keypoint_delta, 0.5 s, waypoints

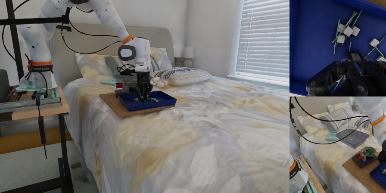R -3 297 1060, 4 100 -2, 79 -2 61, 16. Camera 344, 0 25 97, 100 0 0

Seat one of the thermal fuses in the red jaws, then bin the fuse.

R493437500516500508487500492
